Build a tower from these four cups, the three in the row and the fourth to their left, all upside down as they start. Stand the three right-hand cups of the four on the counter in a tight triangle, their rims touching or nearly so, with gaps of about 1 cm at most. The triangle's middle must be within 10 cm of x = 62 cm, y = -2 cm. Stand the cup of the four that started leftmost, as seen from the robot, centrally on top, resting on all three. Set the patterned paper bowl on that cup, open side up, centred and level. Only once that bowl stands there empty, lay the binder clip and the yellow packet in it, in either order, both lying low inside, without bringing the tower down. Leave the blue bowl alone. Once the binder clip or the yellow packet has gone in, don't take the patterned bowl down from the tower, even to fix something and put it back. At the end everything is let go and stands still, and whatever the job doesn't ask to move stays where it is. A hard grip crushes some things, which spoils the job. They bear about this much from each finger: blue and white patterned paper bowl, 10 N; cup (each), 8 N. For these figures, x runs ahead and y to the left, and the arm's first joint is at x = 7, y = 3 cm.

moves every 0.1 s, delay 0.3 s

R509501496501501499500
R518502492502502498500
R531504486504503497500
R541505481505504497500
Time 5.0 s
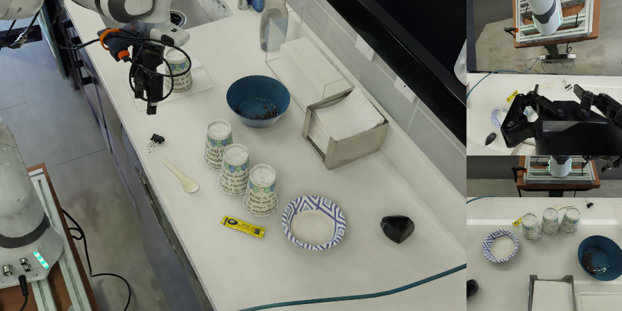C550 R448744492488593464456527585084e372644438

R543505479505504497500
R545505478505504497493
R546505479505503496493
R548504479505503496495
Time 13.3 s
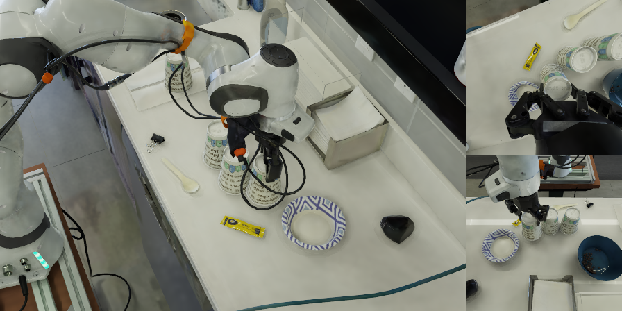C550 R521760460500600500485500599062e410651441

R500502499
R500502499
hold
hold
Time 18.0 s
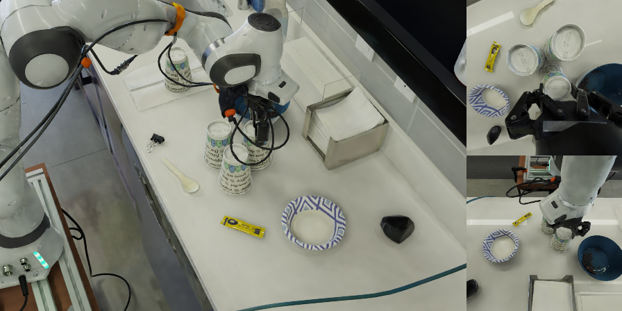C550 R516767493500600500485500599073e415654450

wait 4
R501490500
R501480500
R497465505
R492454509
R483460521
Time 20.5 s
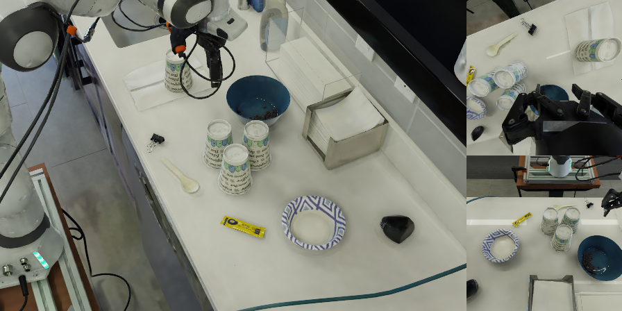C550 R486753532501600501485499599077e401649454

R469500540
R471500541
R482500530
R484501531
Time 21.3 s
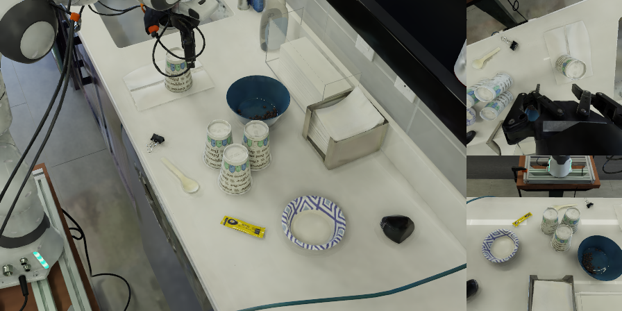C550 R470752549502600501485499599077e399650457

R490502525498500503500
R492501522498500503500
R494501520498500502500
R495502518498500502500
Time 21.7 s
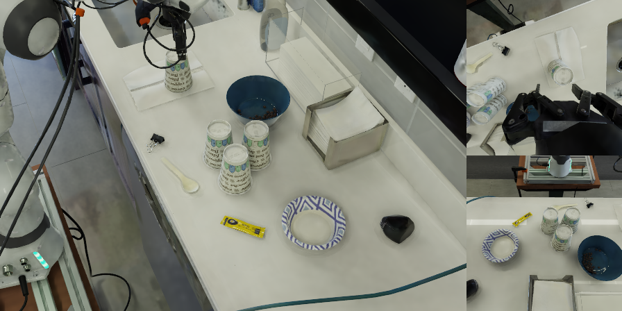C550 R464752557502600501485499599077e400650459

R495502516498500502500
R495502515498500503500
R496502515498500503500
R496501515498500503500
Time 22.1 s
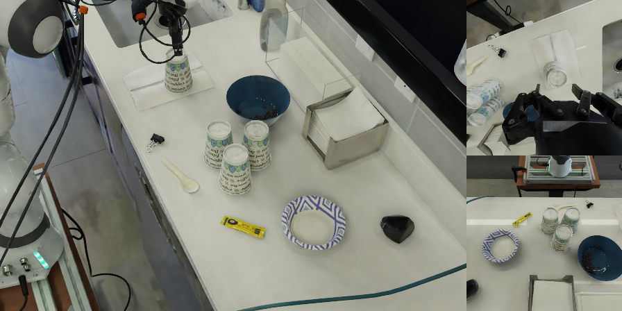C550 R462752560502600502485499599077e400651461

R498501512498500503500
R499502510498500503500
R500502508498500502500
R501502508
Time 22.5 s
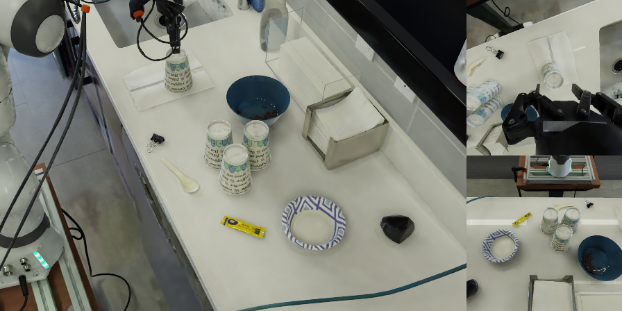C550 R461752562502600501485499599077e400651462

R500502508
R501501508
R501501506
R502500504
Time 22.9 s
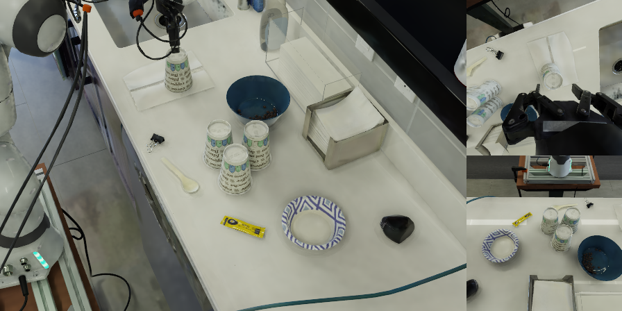C550 R460752563501600500485500599077e401652463

hold
hold
R499499499
R499499498
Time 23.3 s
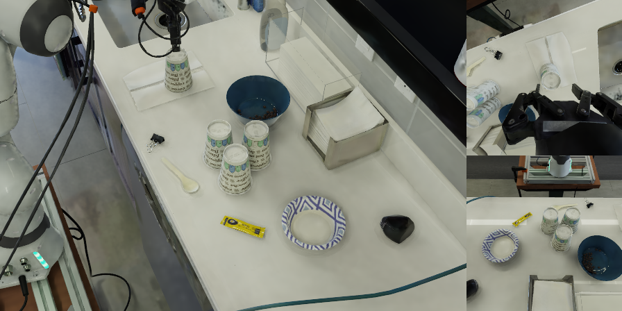C550 R461753565500600500485500599077e403653464

R499499498
R499499498
R499499498
R499499498
R499499498
R499499498
R500506496
R501513493
R501520492
R503526492
R505527495
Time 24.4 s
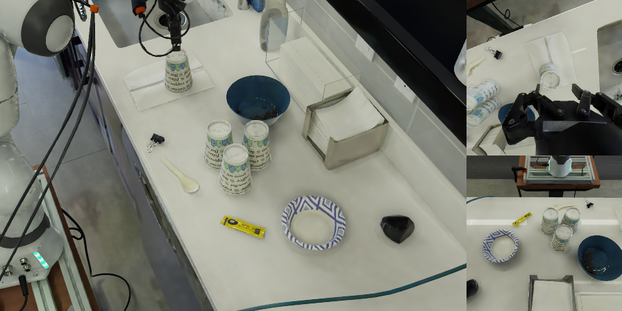C550 R461753565500600499485501599077e403653464

R506528498
R506526500
R506525501
R506519502502501500485
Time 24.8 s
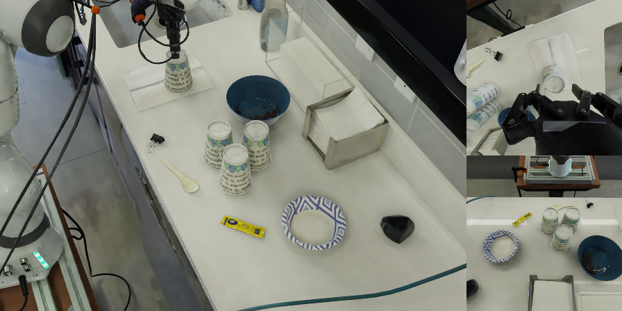C550 R460759562499600498485502599077e404654465

R506513502502501500485
R506508502502500499487
R506506502
R506509502
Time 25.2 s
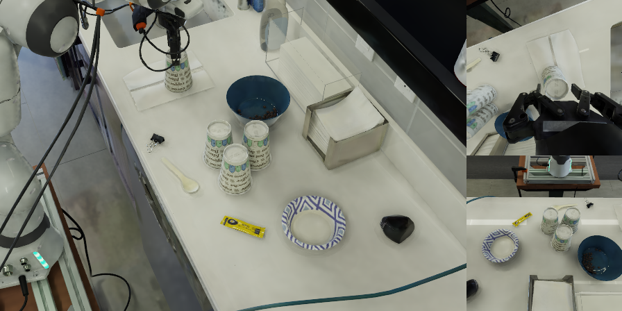C550 R460764562499600498485502599065e405654466

R504512501
R503514500
R502514500
R502514500
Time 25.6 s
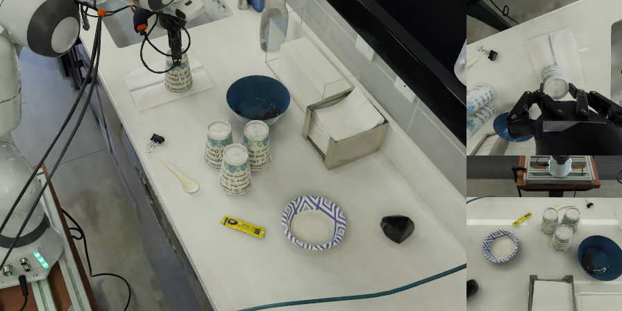C550 R461765563500600499485501599062e405655466

R502513500
R501512500
R501511500
R501511500
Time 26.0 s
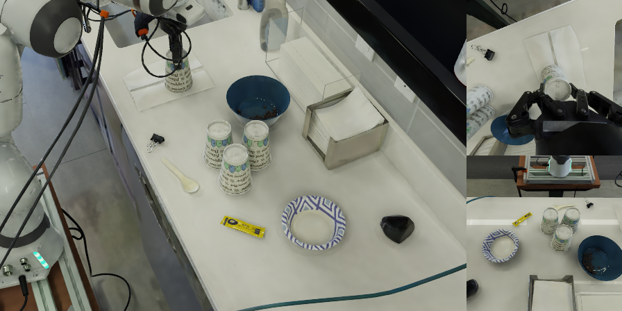C550 R461768563500600499485501599062e406655467

R501511500
R501502500
R501494500
R503482495
R505470491
R507462487
R507457483
R503466486
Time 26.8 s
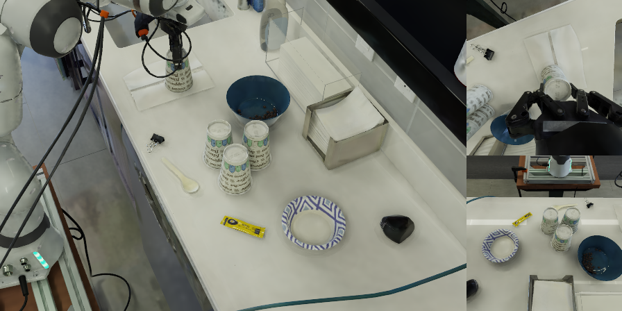C550 R462767562501600500485500599062e405655466

R499476491500499503500
R495485495500498503500
R494491497500498504500
R494492497500498504500
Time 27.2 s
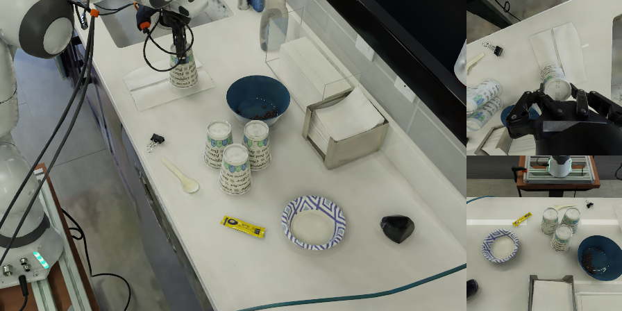C550 R465758559503600500487501599062e403653463

R494492498500498504500
R496491498500498503500
R498492499
R499495500
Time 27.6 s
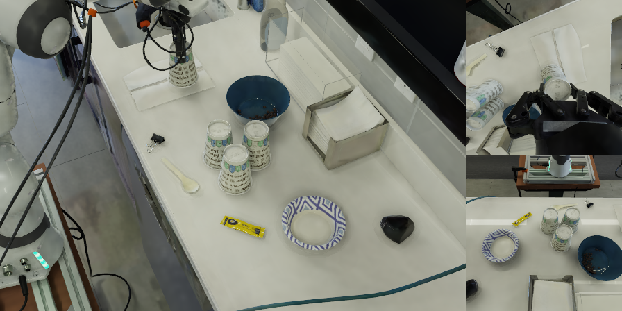C550 R464758558501600499486501599062e403652462

hold
hold
hold
hold
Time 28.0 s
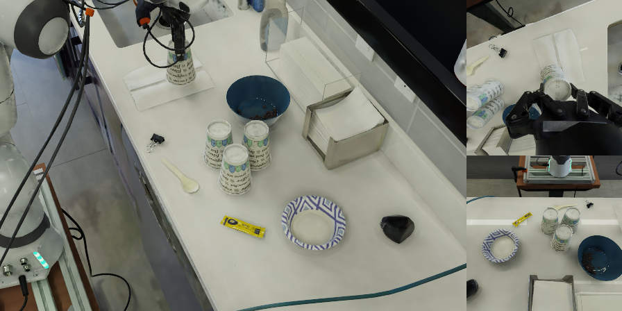C550 R464756558499600500485500599062e402652462

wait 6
R505499492
R509496485500498500500
R515489473500497500500
R518483464500496500500
R517479462501496499500
R515475459501495499500
R513474458500495499500
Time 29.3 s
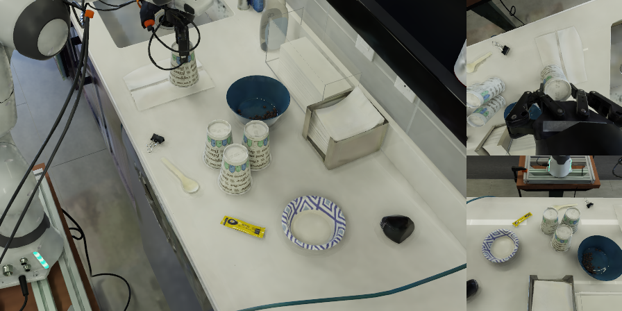C550 R468755554499600499483501599062e402651460

R512474457500495499500
R513475457500495499500
R514475456500494499500
R514476457500494499500
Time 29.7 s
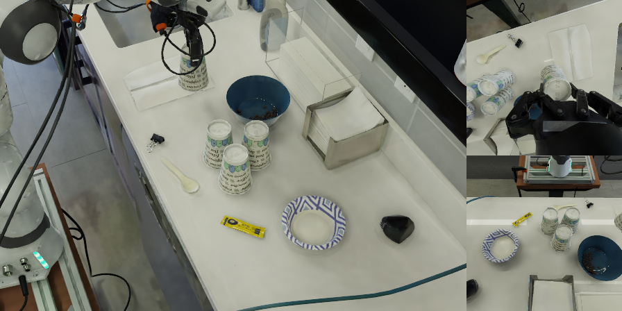C550 R475748543499600500478500598062e400649455

R514478457500495499500
R514480457501495499500
R514481457501495499500
R514483455500495499500
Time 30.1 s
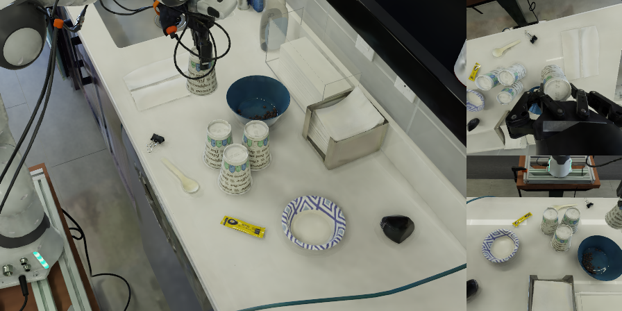C550 R482741531499600499473500596062e397647451

R515485455500495500500
R515487456500494500500
R516491456501494500500
R516493455501494499500
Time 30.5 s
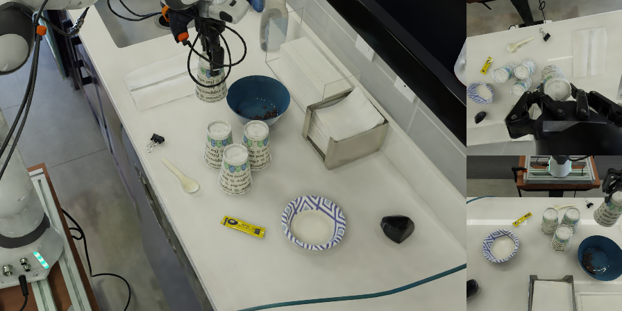C550 R488735519499600499469500595062e394646447

R516494456500495499500
R515497455500495499500
R515499457500495499500
R513500460500495499500
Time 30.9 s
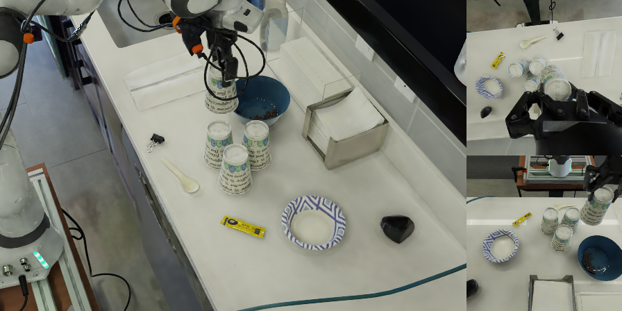C550 R495733506499600500463500593062e394646445

R509501469500496499500
R506502475500497499500
R505504480500497499500
R504505482
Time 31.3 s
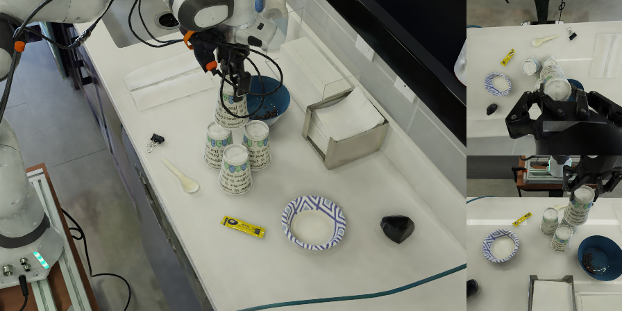C550 R501733494499600500459500591062e394646443

R504505484
R504505487500498498500
R503507491
R502509495
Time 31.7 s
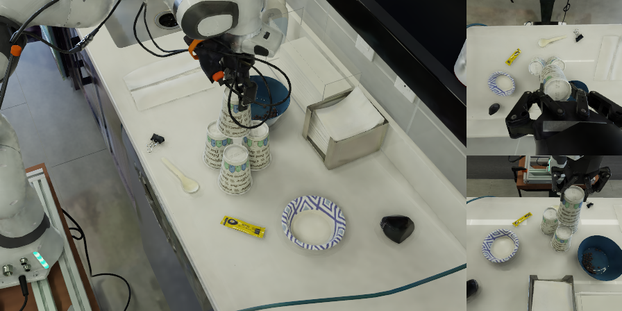C550 R503734489498600499457500590062e395646442

R503511497
R503512498
R504510498
R504508498
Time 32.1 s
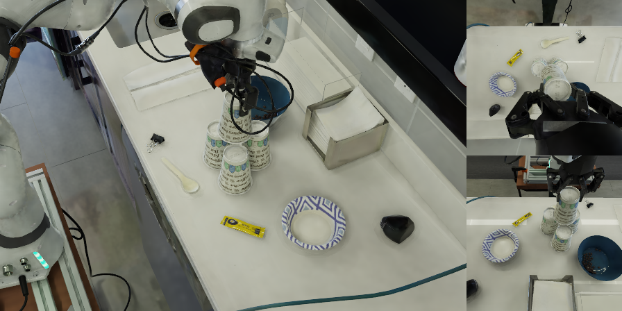C550 R503736487497600499456499590062e395646442

R504505498
R504504498
R505503498
R505503499
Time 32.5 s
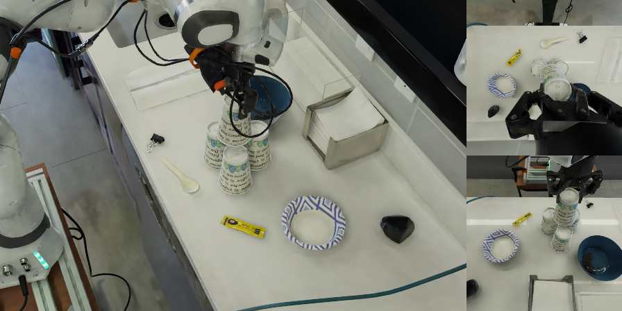C550 R502738487497600499456499590062e395646442

R503503498
R502502498
R500500498
hold
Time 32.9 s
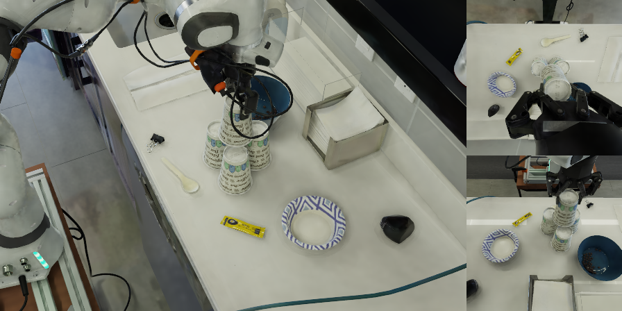C550 R503738487499600500456500590062e395646442

R499498499
R499498499
R499498499
R499498499
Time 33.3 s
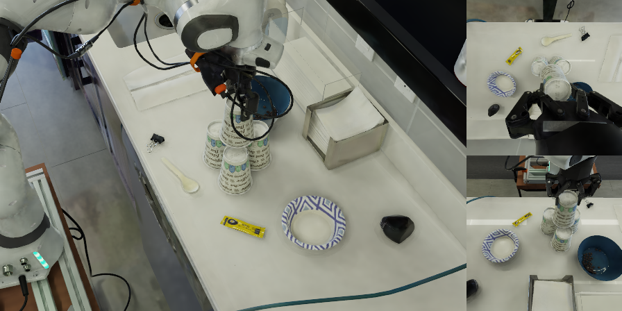C550 R504739487500600500456500590062e395646442

hold
hold
hold
hold
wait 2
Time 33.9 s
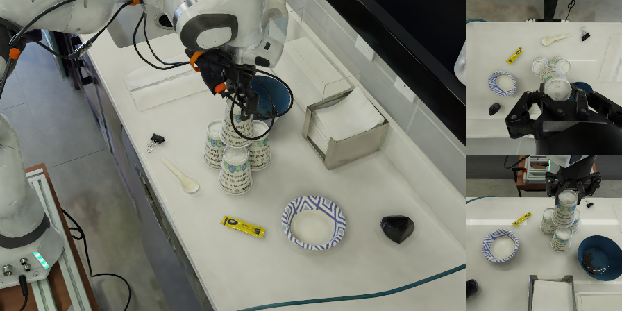C550 R503738486500600500456500590062e394646442

hold
R500500501500500500515
R500500501500500500515
R500500500500500500513
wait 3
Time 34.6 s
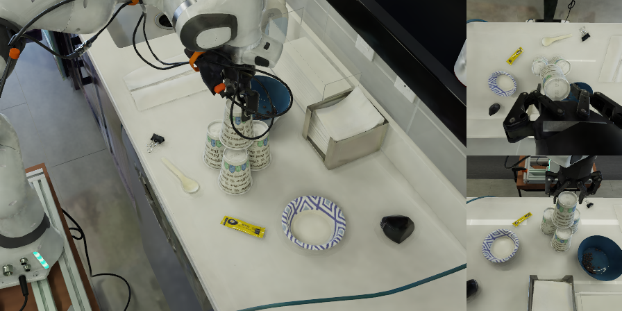C550 R503738487500600500456500590077e394646442

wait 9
R500490500
R500481500
R502467494502502500500
R504456488504504500500
R509465475508506500500
R512480467512508500500
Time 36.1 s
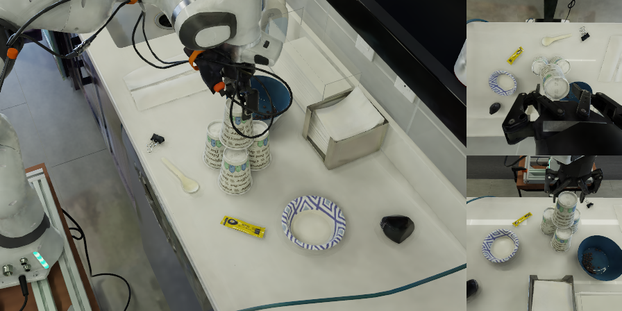C550 R503735486501600500456500590077e393645441

R514495461514508501500
R515507460515508501460
R517514463516509500460
R517516466516509499460
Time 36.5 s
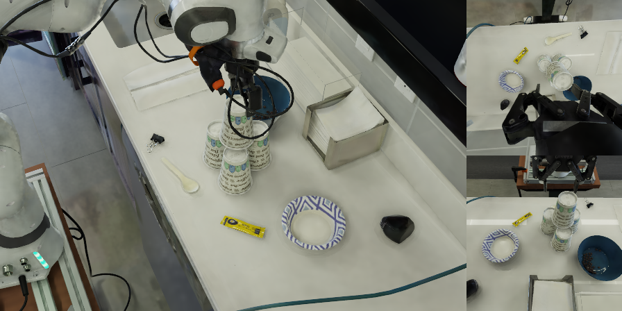C550 R507726476503600507463495593077e390645438

R518519468516509499461
R520521469516508499470
R522523469516508499480
R525526470516509499489
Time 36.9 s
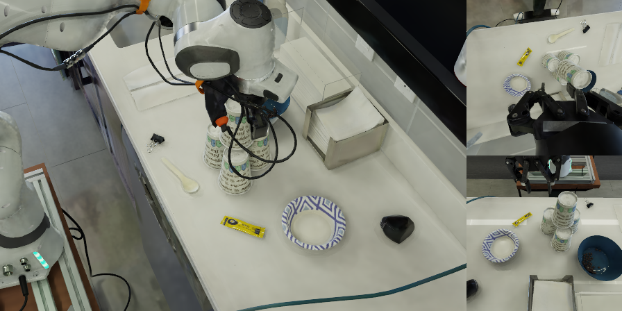C550 R511730463505598520472482594046e390645436

R527529470516509499500
R528530471516509499500
R529532471516508500500
R530533471515508500500
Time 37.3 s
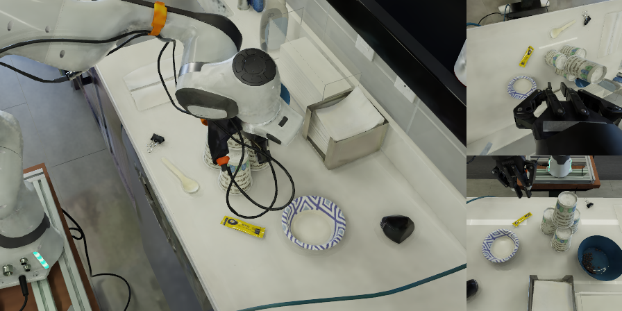C550 R516737452508594534481468593025e394645434

R531532471515508500500
R534532471515508501500
R535531472515508501500
R534531472515507502500
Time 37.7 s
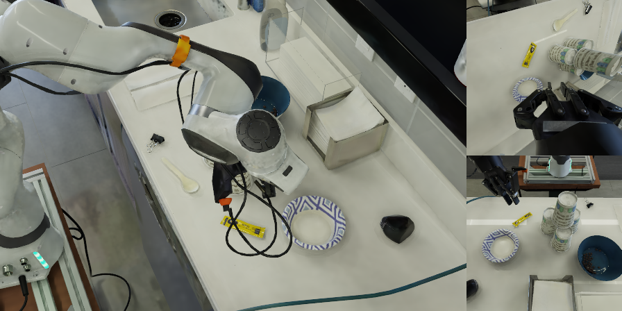C550 R520746442511587547490454588025e402647433

R534531472516506502500
R534532471516506502500
R535532470516506502500
R535532470516505503500
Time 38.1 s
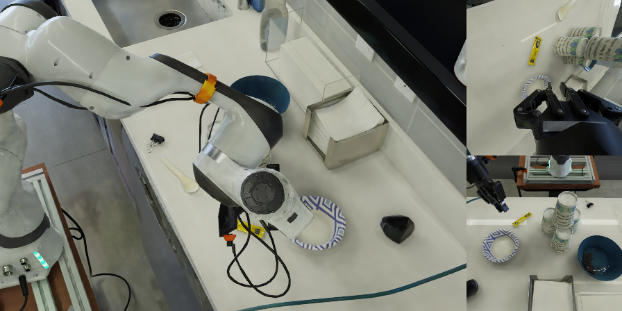C550 R526755433515580558499442581025e413652430

R535531471516505503500
R534528473515504502500
R531524478512503501500
R528519483511502501500
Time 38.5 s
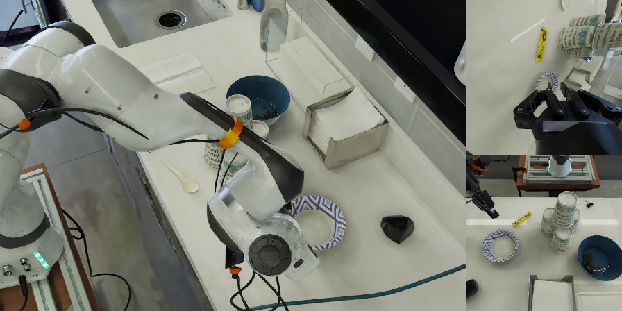C550 R531764424517571568507430571025e425659426

R525514487509501500500
R523511490508501500500
R521509492507501500500
R519507493507501500500
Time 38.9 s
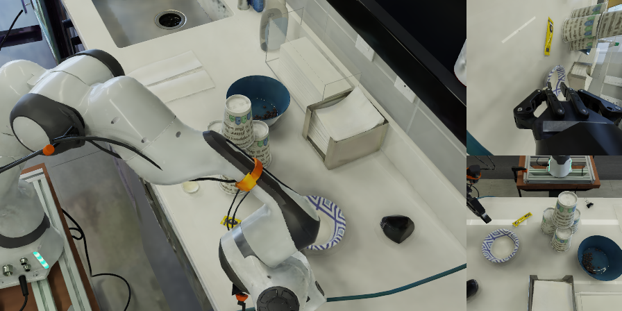C550 R536771417518565574512424564025e434667421

R518506494506501500500
R517506495506501500500
R517506495506501500500
R516506496506501500500
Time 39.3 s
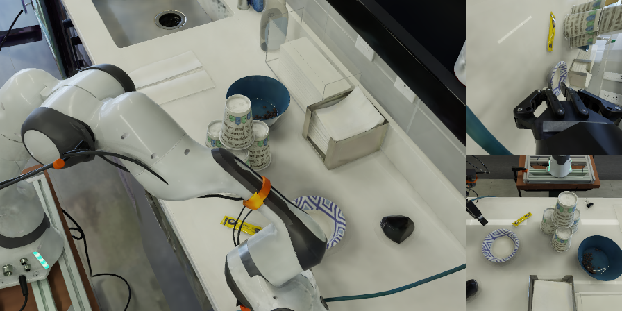C550 R538773414519562576513421560025e437671418

R515504497505501500500
R513503499504500500500
R512501501504500500500
R512500502503500500500
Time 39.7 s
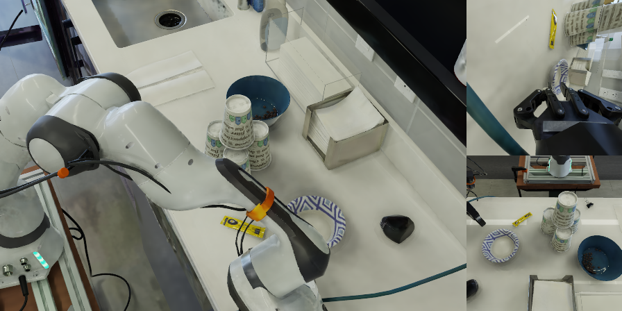C550 R539775412519560578514420558025e439674416

R511500502503500500500
R511501502503501500500
R509502502
R506502501
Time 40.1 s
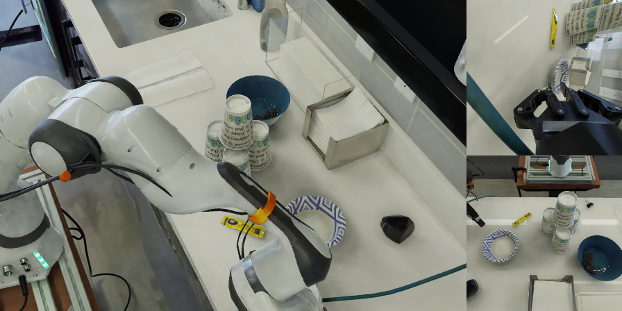C550 R540775412519559578513419558025e440675415

R504501500
hold
hold
R499498500
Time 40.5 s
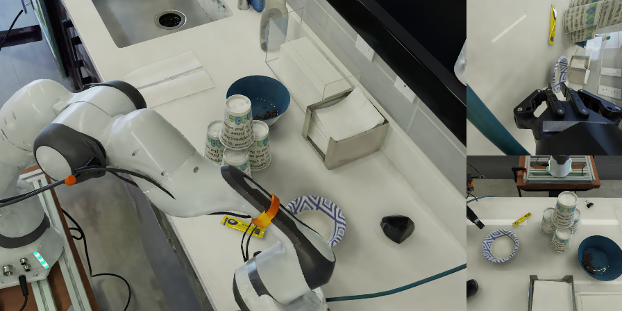C550 R542775412520557580514418556025e441677415

hold
R498499501
R498499501
R498499501
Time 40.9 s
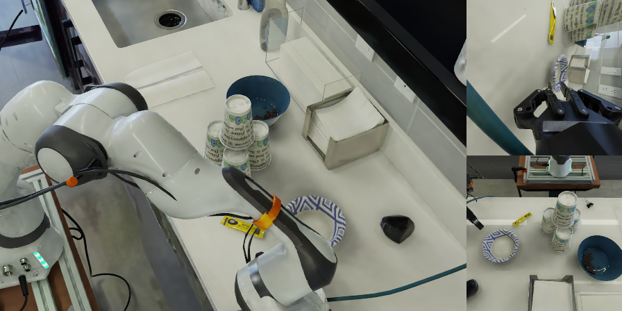C550 R543775412520557580514418555025e441677415

R498499501
R498499501
R498499501
R500503507
R502507513
R503511519
R505514521
R506517519
R506518517
R506519515
R506519514
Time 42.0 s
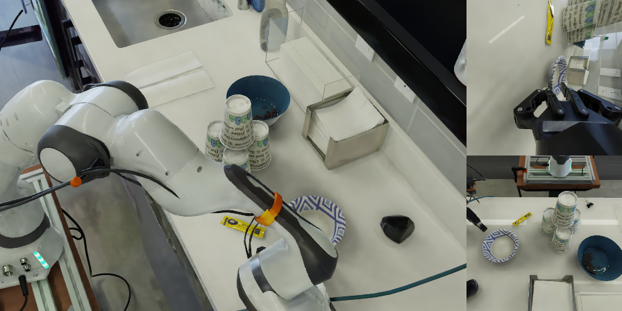C550 R544777418519556581514417554025e442678416

R506519513
R506519513
R506518512
R505518512
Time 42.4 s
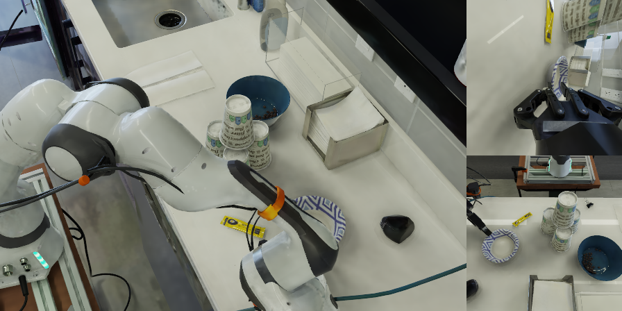C550 R545780423519556581514417554025e443678418

R504515507
R503512503
R502512498
R502513495
